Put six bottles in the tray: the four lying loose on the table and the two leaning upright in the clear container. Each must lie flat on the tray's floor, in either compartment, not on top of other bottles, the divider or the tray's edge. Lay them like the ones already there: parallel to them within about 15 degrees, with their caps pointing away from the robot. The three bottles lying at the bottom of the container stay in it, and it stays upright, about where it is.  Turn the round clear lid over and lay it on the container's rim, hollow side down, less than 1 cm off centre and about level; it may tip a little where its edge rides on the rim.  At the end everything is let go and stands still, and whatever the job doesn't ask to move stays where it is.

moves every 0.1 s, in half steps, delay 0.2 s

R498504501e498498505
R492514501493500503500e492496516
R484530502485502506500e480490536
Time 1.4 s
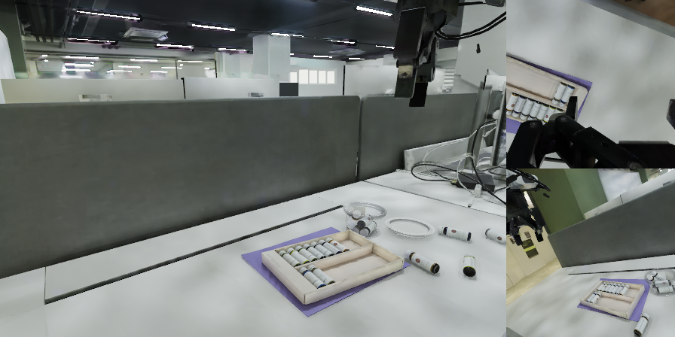C513 R555503358488599488438484423082e635410275

R472550505476504510500e465486562
R462570512469504513500e448482589
R455590521465506515500e429484612
R452610535463510515500e406488630
R454628547462516513500e388498642
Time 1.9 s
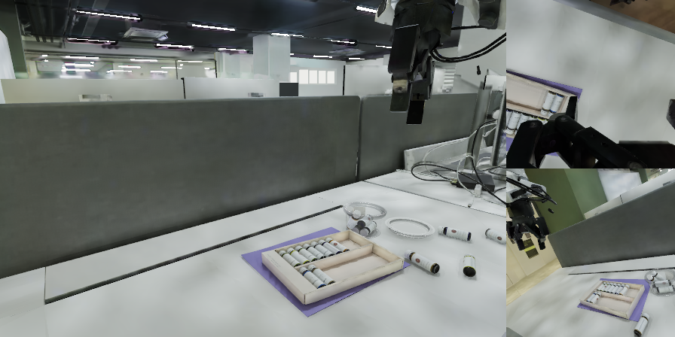C513 R553510357484596477437472428082e631409281

R466648559465522510500e368510647
R482666572472526505500e351528646
R503680585480528498500e339546640
R527690597486530493500e331564630
R553692608496530486500e325582616
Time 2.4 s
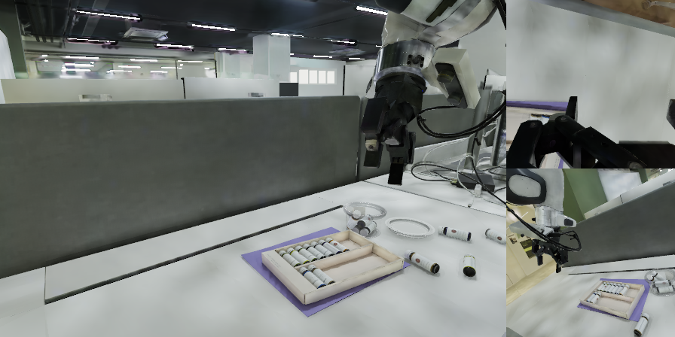C513 R549535362472587458431452446082e614409303

R578688621509530479500e321598596
R602678631519526473500e324612577
R622658638528520469500e332622559
R632632642535514464500e342628542
R638604644539508462500e355632525
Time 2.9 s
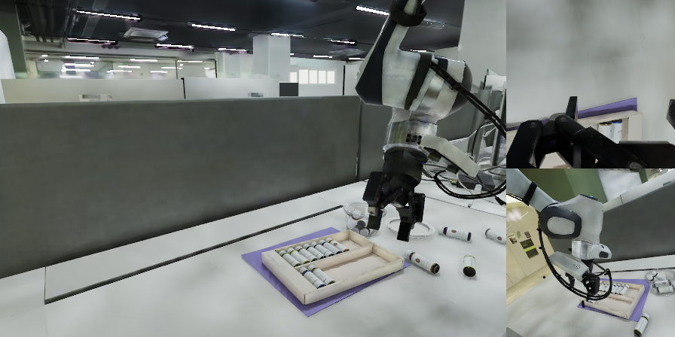C513 R562567378470588463417457464082e587422321

R633574644541504463500e369630513
R623548640541498463500e386626502
R608526631540496466500e403616495
R589510615536492468500e420602490
R569500593531492474500e436584487
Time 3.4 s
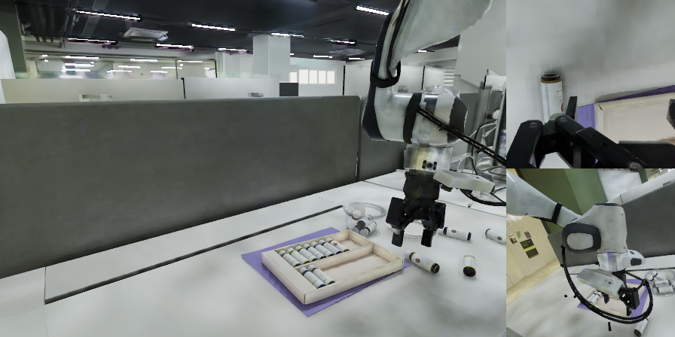C513 R587583401486598484408481465082e566441326

R545498568522492480500e454564489
R526498543514494488500e470542491
R514498529510496492500
R507498521508496494500
R502496516507496497500
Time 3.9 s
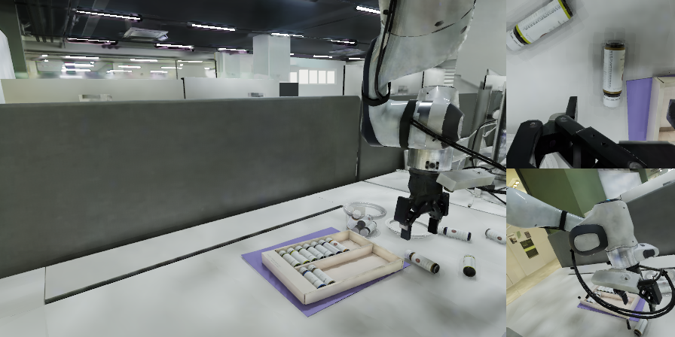C513 R597583413498600497408497461082e557453325

R502496514506498498500
R502496514506498498500
R503498512
R501500508
R502500504
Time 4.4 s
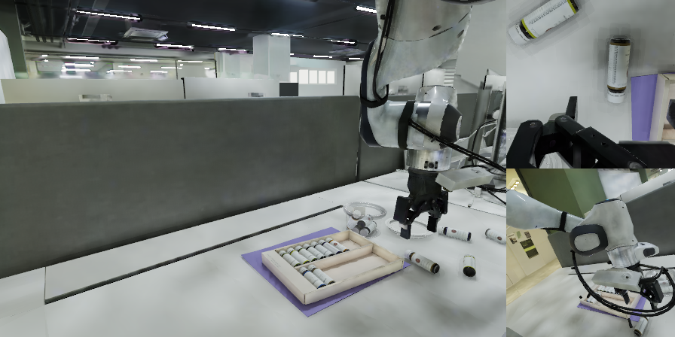C513 R597583415500600499408499461082e556454325

hold
hold
hold
hold
R499516487501500502470
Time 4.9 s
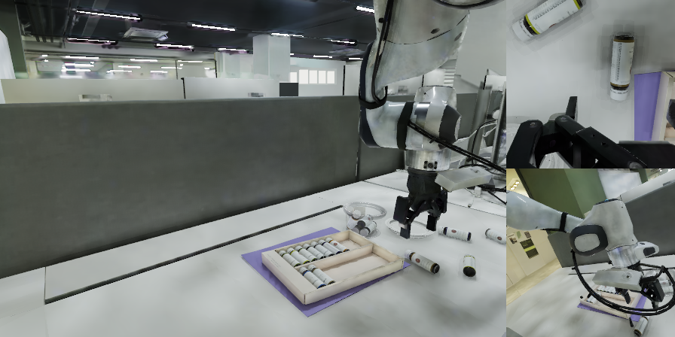C513 R598583415501600500408501460082e555455325

R499534477501502502470
R501556465500502500472
R502574458497502499482
R505574465497502499491
R507566475
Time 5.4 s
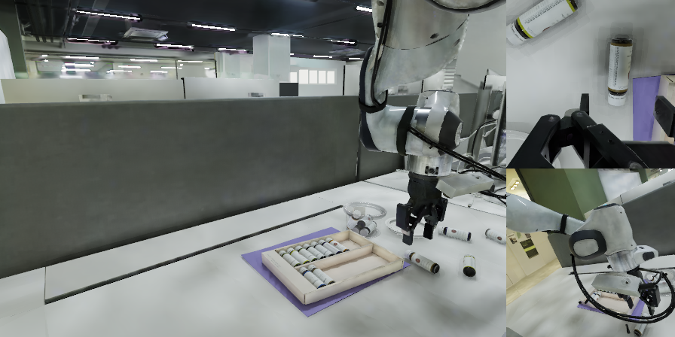C513 R597587413499600501408500461057e554456325

R508544488
R506526498
R502512504
R496506506
R495506504
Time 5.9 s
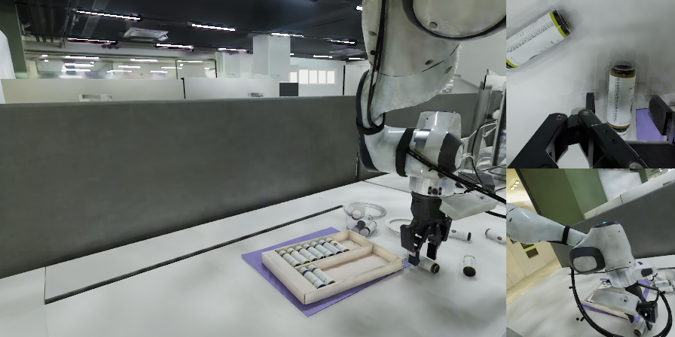C513 R599595409502600500408502461052e552462325

R494506502
R496506502
R496504500
R493500499
R493496499
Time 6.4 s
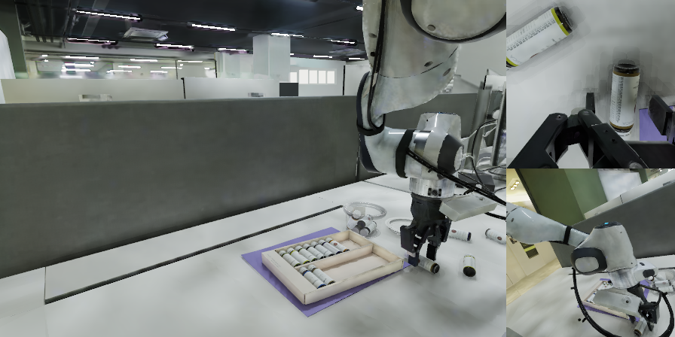C513 R599597410501600500408501461052e553462326

R492494497
R495494498
R498496496
R502498495
R506500493
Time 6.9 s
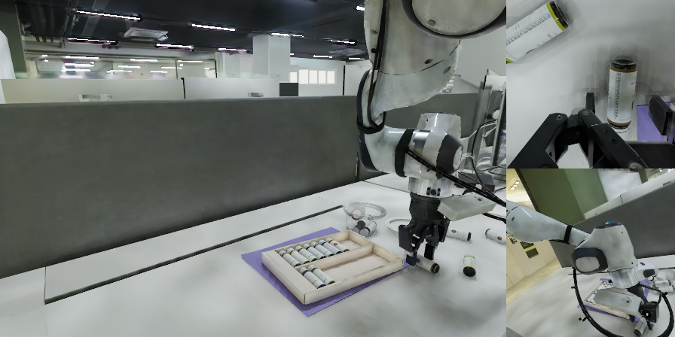C513 R598596410500600500408500461052e553461327

R506502493
R504500494
hold
hold
hold
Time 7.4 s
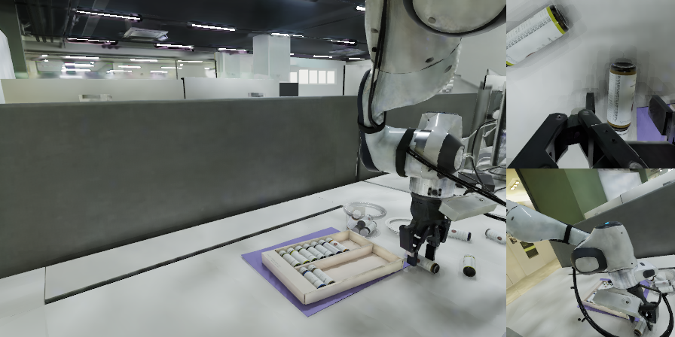C513 R598596410500600500408500462052e554461327

hold
R500500500500498500460
R500500500499498498460
R500500500499500498460
R500500500499500498460
R500498500499500498469
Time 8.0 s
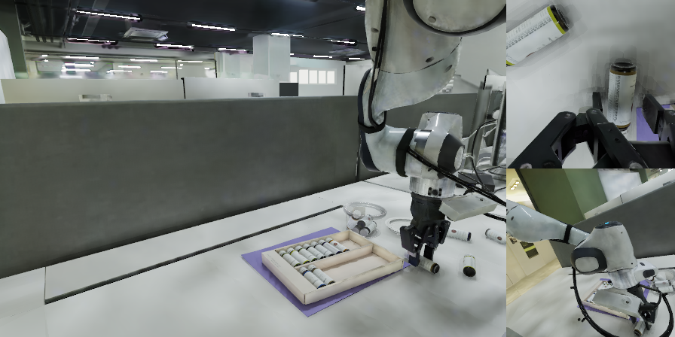C513 R598596410500600500408500461036e554461327

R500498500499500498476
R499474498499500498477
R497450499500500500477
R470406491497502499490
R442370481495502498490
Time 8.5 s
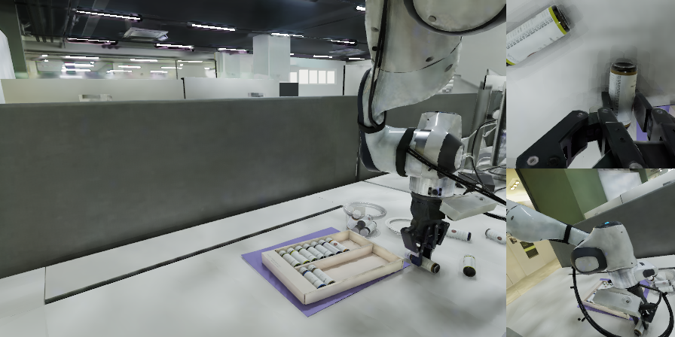C513 R598596410500600500408500460023e554459326

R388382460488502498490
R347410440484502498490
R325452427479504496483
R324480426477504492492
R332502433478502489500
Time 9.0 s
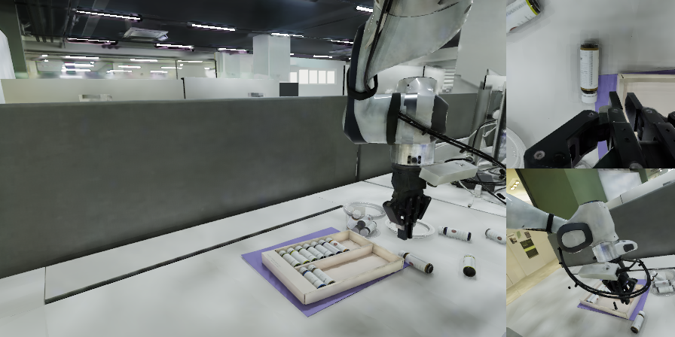C513 R582578407502600496409500458004e554449314

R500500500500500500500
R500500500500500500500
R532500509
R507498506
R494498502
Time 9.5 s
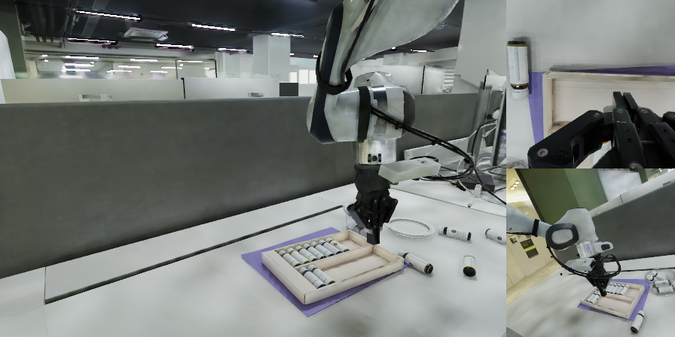C513 R564576399505599490410500456000e552448304

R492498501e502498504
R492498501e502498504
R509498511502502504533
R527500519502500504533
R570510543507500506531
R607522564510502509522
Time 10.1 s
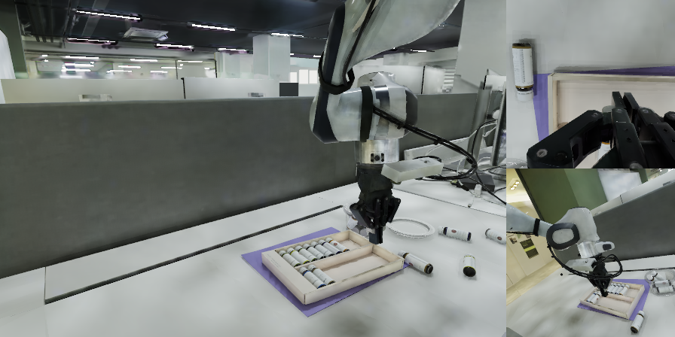C513 R565576399505599490410500456006e552448306

R626530574512502508513
R630538574512502508505
R606536562511500506500
R580534551510500502500
R543526536509498501500
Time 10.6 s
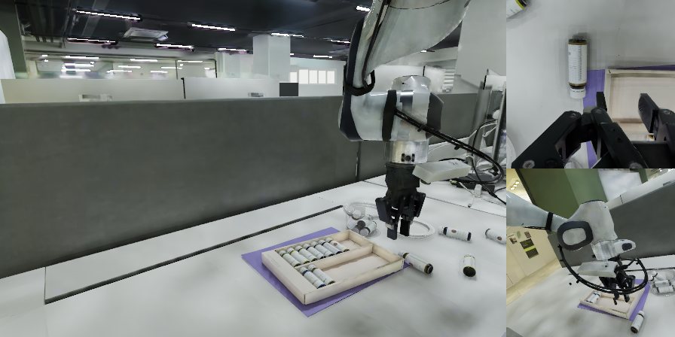C513 R584579409500600496410498457033e555448317

R517522525506498498500
R502518516505498496500
R499516513
R503516512
R505514513
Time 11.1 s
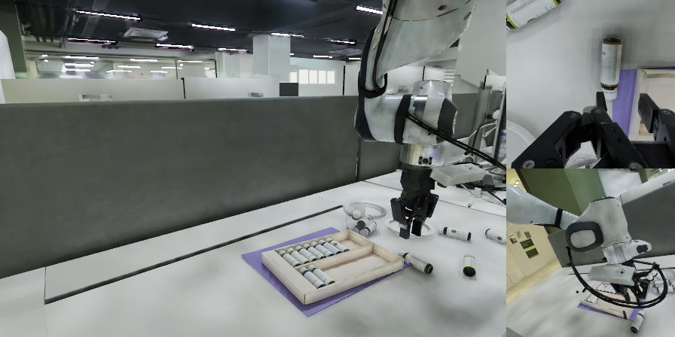C513 R592580413497600498410497456033e558449323

R506512510
R505510507
R503506503
hold
hold
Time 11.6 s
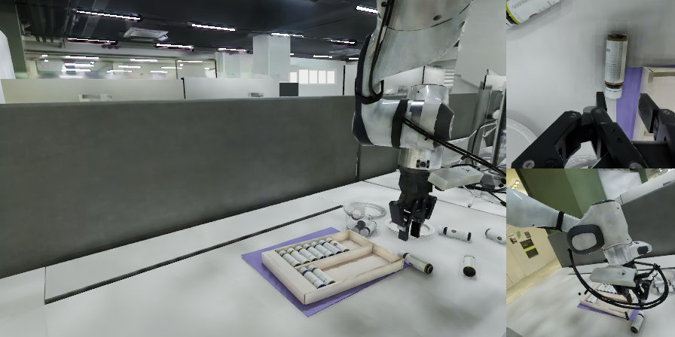C513 R592582415499600499410499456033e556451324

R497496499
R497496499
R497496499
R497496499
R499496498
R499496498
R499496498
R499496498
R499496498
R499496498
R499496498
R499496498
R499496498
hold
R503500497
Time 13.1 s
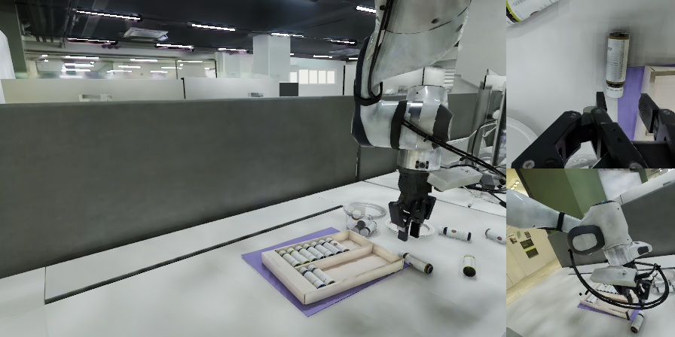C513 R592583415499600500410499456033e556452324

R502500495
R503500497
hold
hold
hold
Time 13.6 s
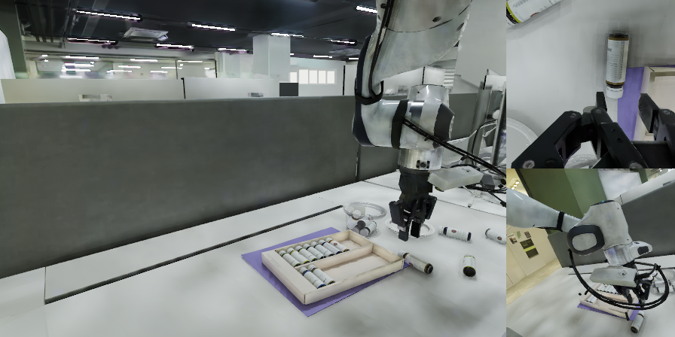C513 R592582415499600500410499456033e556452324

R506504482500500500519
R510506466500500500519
R517526447500502500517
R520542438502502499508
R515558448
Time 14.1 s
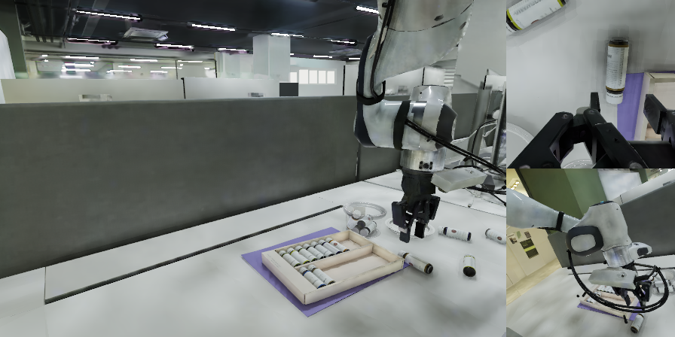C513 R593583412499600499410499456048e556451323

R511568463
R505564481
R507562495
R511548506
R514534512
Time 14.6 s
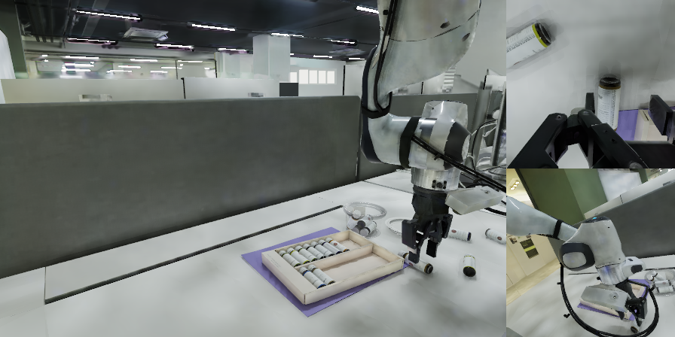C513 R594591403498600500410498457052e555452322

R509524518
R506520519
R503520518
R505520517
R506518515
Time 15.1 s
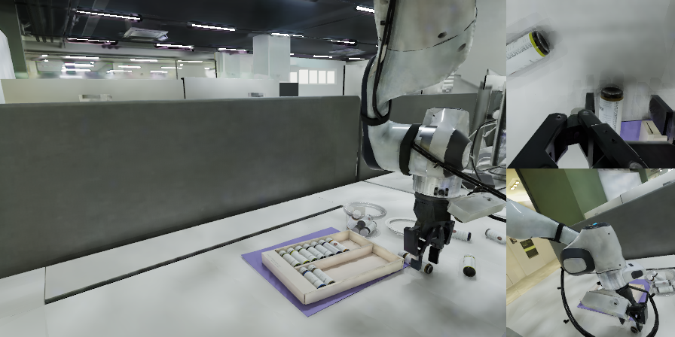C513 R595594402499600500410499457052e554454323

R506514510
R504508505
hold
hold
R497496497
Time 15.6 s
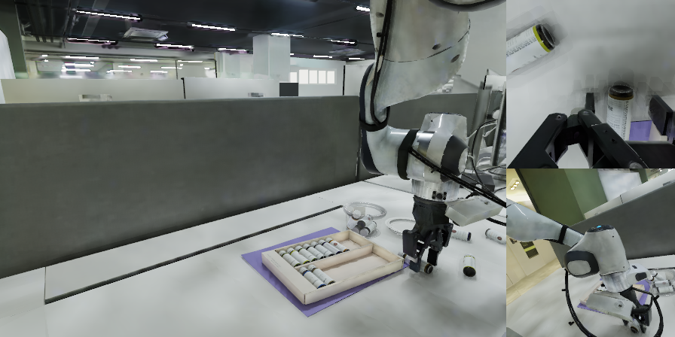C513 R596597404499600500410500457052e554457325

R497496497
R497496497
R497496497
R497496497
R497496497
R497496497
R497496497
R498496496
R499496498
R499496498
R501496497
R501496497
R501496497
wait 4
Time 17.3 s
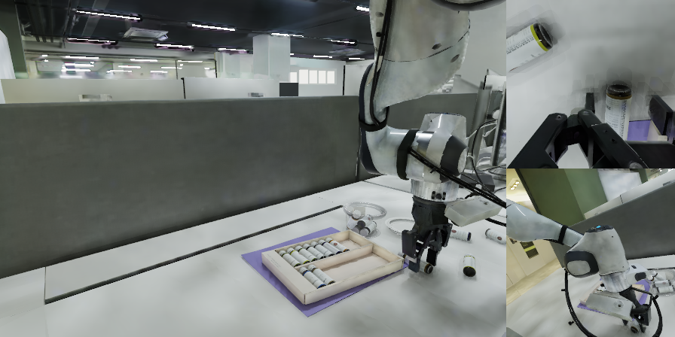C513 R596596404499600500410499457052e554457325

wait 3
R500502500499500498460
R502502499500500500460
R502500499500500500460
R502500499500500500460
R500500500500500500468
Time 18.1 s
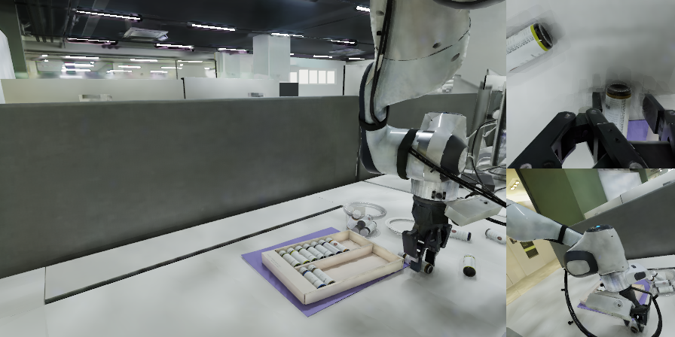C513 R596596404499600500410499457036e554456324

R500500500500500500476
R498476501500500500476
R498454501500500500477
R477410492496500500490
R453374480491502499490
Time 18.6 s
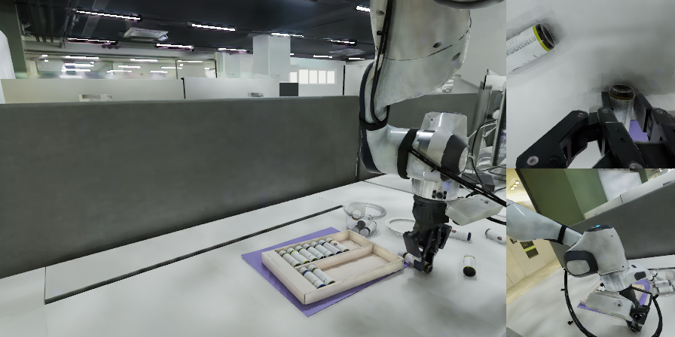C513 R596595404500600501410500457023e554455323

R399382460487502499490
R359406441482504499490
R334448428477504497490
R329476426475504491490
R337502435476504488490
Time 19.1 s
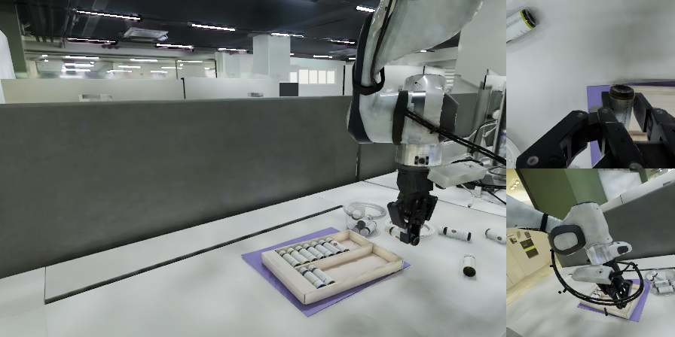C513 R583577402501600497410500456023e555446311

R347516449477504486490
R386544469481504486490
R423570486486504486490
R466584506490504487490
R489588520493504488490
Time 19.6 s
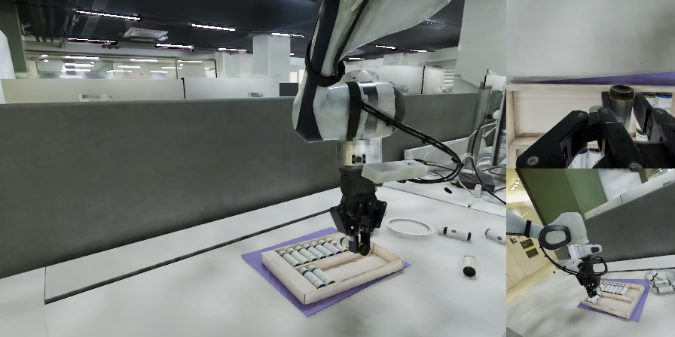C513 R551577389504599485410497457023e552446300

R499566524494504492490
R500544522494504496490
R498526516496506500490
R493516509496504500490
R492514506494504500490
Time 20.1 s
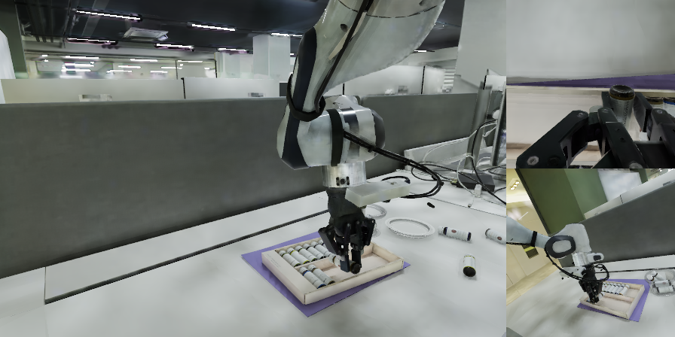C513 R549587390509598483410501456023e548454303

R491514504494504500490
R495514504496504500490
R500512504
R501508502
hold
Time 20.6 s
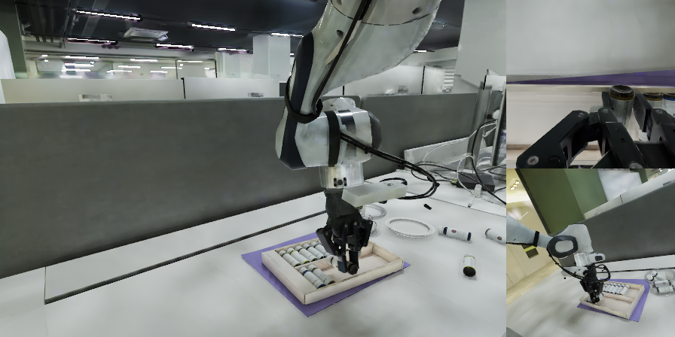C513 R548587390508598482409500457022e548455304

hold
hold
hold
hold
hold
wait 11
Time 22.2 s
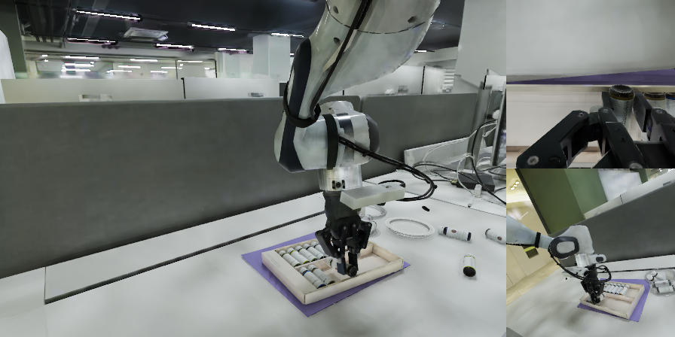C513 R548589391509598481409500458022e547457305

R494496507
R486496514
R484498519503500501490
R483502522503500503490
R487506521509500505490
R492512518513500505490
R496516517518500506490
R501520508520496507490
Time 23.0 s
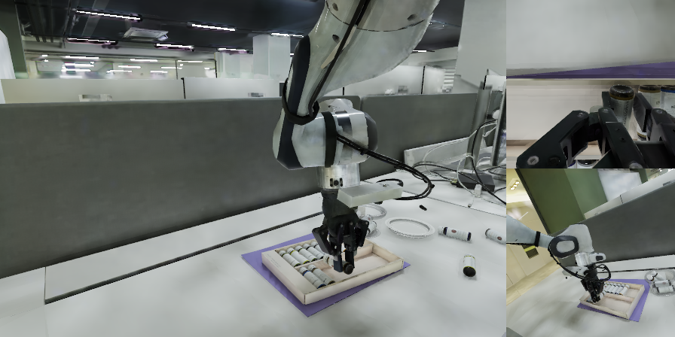C513 R546588392507598483409499459022e547457304

R502524506523494508490
R502526506523494508490
R500526506520494507490
R502524506515494505490
R502524504510494504490
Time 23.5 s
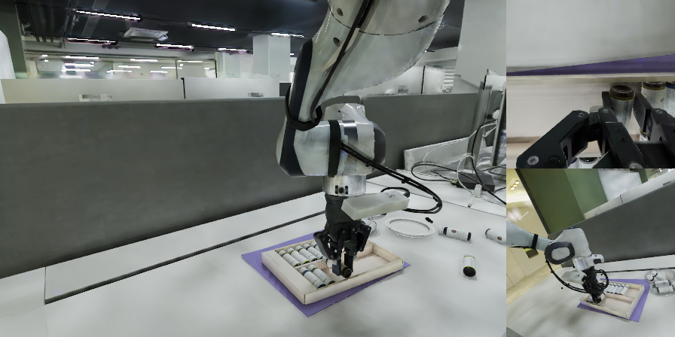C513 R546591393502600493408499461022e546457301

R502524504508494503490
R502520504507494501490
R502516504504494500490
R502514506504494500490
R502512506503494501490
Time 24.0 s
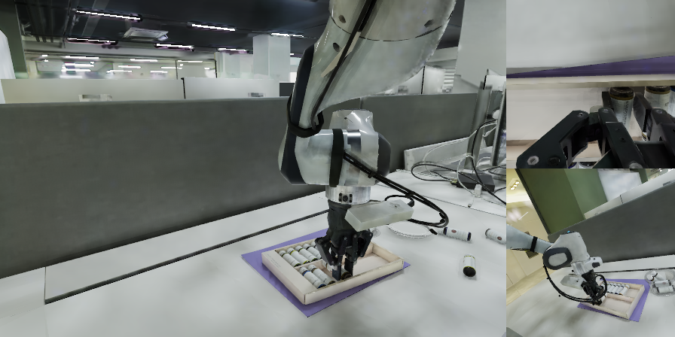C513 R546593393500600498408499461022e546457300

R504512505503492501490
R504512505502492499490
R502510506
R502508504
R502504504
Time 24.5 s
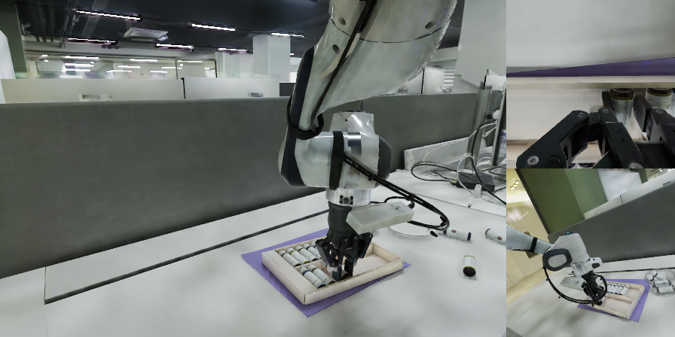C513 R546594393500600499409500459022e546458300

R500502504
R499500503
R497500503
R494498502
R494498502
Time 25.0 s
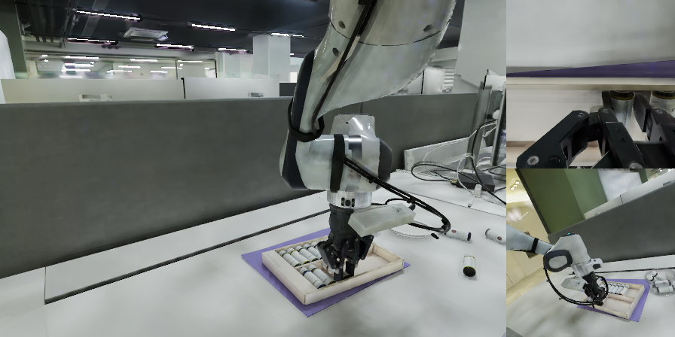C513 R547595393500600499409500458022e546458301

R496498502
R496498502
R496498502
R496498502
R496498502
R496498502
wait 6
R502498499500502500514
R502498499500502500507
R502498499500502500507
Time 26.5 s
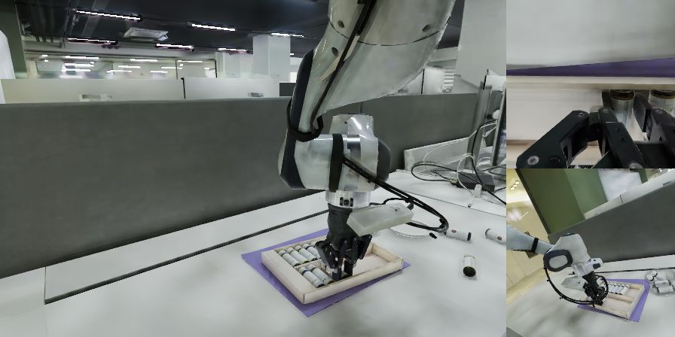C513 R546595393500600499409500458022e546458301

hold
R507482497
R507464495
R508432494
R510406487498502501500
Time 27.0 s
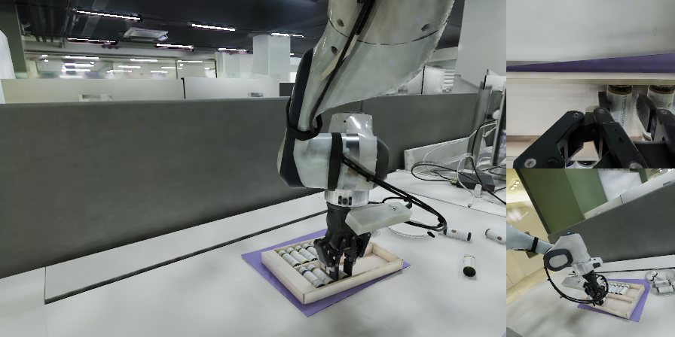C513 R545594395500600500409500458029e546457301

R558418489498522501500
R606442491496540502500
R654474495496554500500
R676494503496562500500
R677504509496564502500
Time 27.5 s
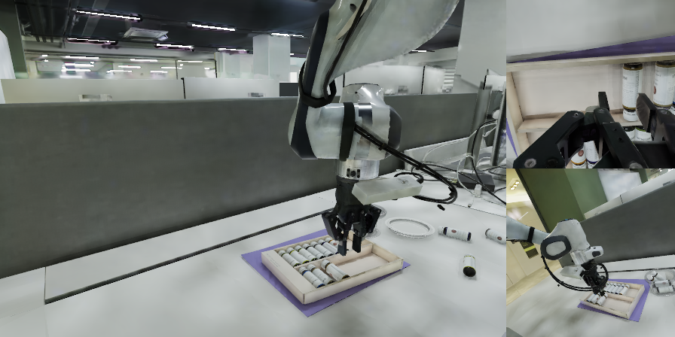C513 R554581398500600502405501469029e550450301

R671506516498566505500
R666504520498566505500
R663504523500568504500
R662506526502568504500
R663508528503566501500
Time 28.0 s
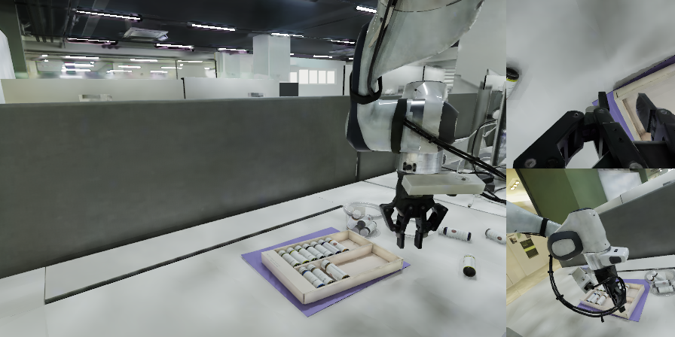C513 R588581402501600499401501510029e553448312

R652510528502562499500
R643512527502556499500
R610510526502546499500
R584510526502536499500
R545510520501522497500
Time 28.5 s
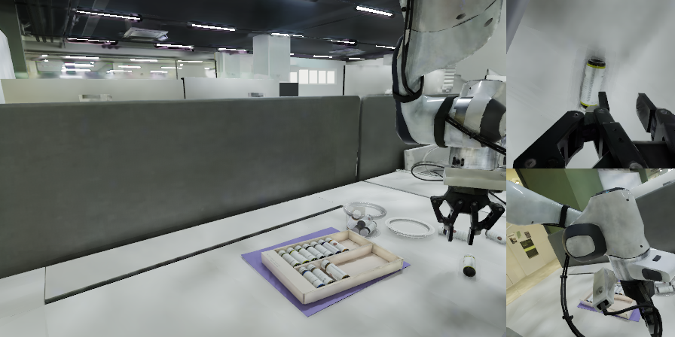C513 R619581406499600499413500548029e559450327

R519508516501510497500
R502508510
R499508507
R498508505
R500508504
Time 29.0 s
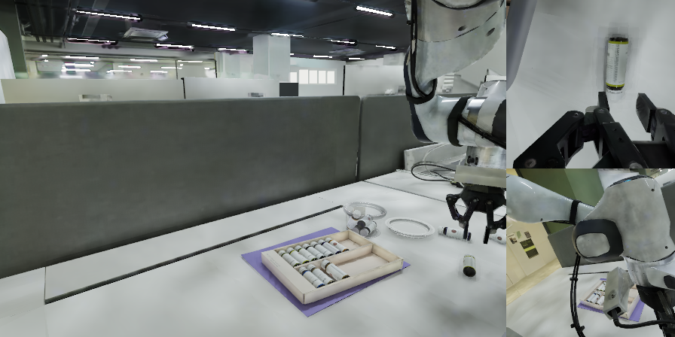C513 R627581409499600499419500558029e562452334

R499506503
hold
hold
hold
R502496499
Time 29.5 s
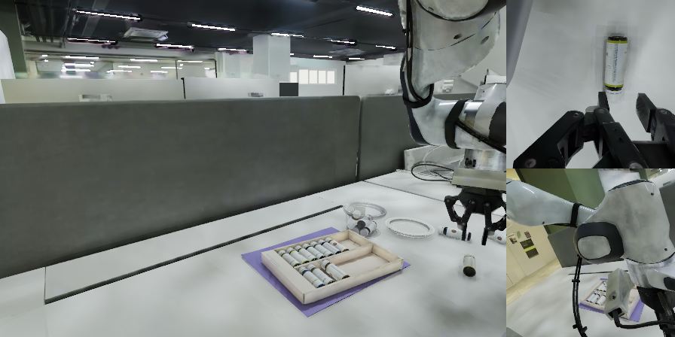C513 R627583409500600499419500559029e561455333

R502496499
hold
hold
hold
hold
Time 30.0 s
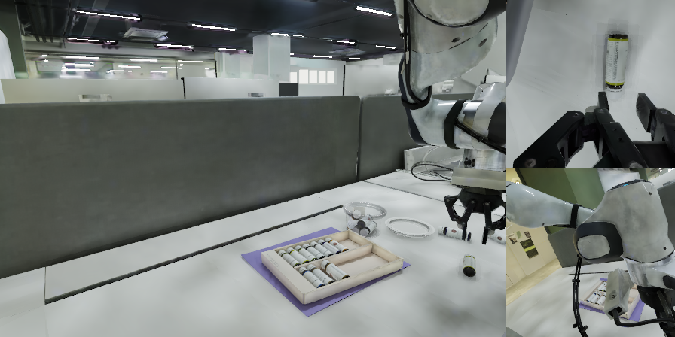C513 R627582409501600500419501559029e559456333

R487516484501502502523
R477532471501502502523
R467556457501500502521
R464572450500498500512
R475570461
R491564473501496493500
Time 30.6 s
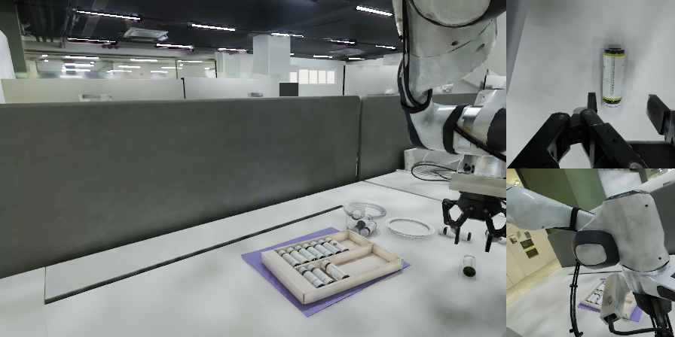C513 R623587406497600499421498561050e559457332

R504542490503494492500
R512526497503494492500
R512512504504494494500
R509508507504494494500
R508506508504494494500
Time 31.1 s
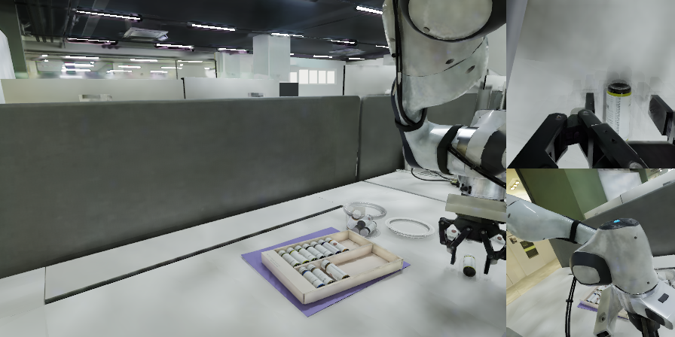C513 R620595401497600498421499561052e557461332

R508506508504494494500
R504506505503496497500
R503506503
R503504501
R503502503
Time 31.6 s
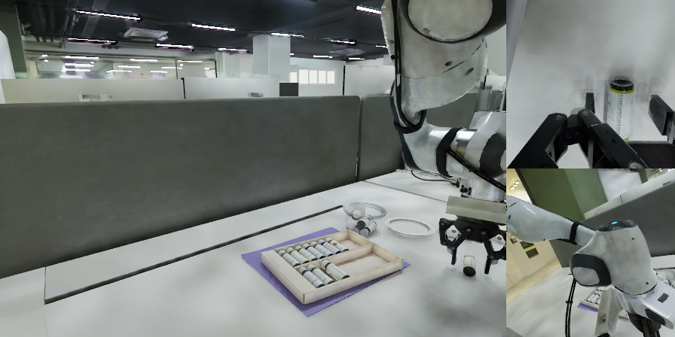C513 R621596401500600500420500560052e557461332

hold
hold
hold
hold
hold
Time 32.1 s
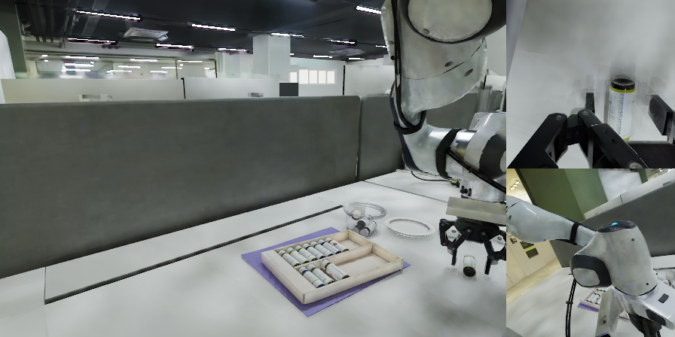C513 R621596402500600500420500559052e557461332

hold
hold
hold
R497498499500500500460
R497498499500500500460
R497498499500500500460
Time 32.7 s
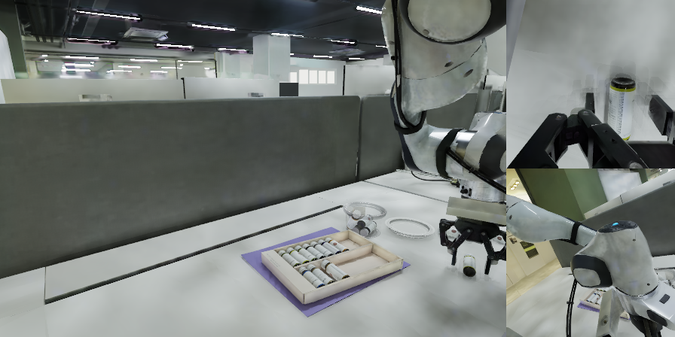C513 R622596402500600500420500559051e557461333

R497498499500500500460
R499498498500500500468
R499498498500500500476
R497474497498502501477
R495450498497504499477
